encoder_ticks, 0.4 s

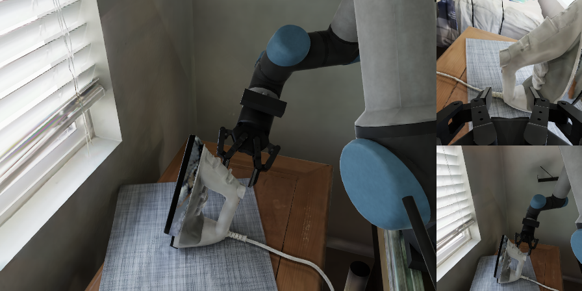R joints -237 -59 123 -102 -59 -176, 374 -97 119, 6 85 -53, 96 9 26, 50. Camera 245 485 621, 23 -78 -58, -96 -28 0
-649,1377,3449,890,1378,46,50

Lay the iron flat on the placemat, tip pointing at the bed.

-630,1394,3475,840,1392,60,50
